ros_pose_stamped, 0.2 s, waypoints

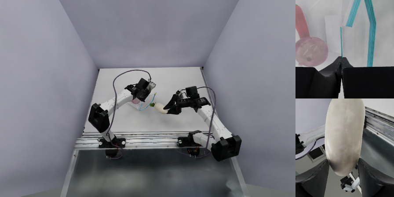R 169 -102 240, 11 88 -47, -26 -43 -86, 46. L 313 53 147, 42 -29 -86, -66 -75 -7, 1. Camera -152 13 951, 50 1 -87, -1 -100 -2
right_pose: {position: {x: 0.1686, y: -0.1017, z: 0.2396}, orientation: {x: -0.846, y: 0.141, z: 0.023, w: 0.514}}
right_gripper: {position: 0.0462}
left_pose: {position: {x: 0.3127, y: 0.0534, z: 0.1469}, orientation: {x: 0.899, y: -0.349, z: 0.257, w: 0.062}}
left_gripper: {position: 0.0014}

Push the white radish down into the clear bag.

right_pose: {position: {x: 0.1693, y: -0.0994, z: 0.2410}, orientation: {x: -0.844, y: 0.141, z: 0.027, w: 0.517}}
right_gripper: {position: 0.0355}
left_pose: {position: {x: 0.3118, y: 0.0536, z: 0.1469}, orientation: {x: 0.898, y: -0.350, z: 0.259, w: 0.064}}
left_gripper: {position: 0.0000}
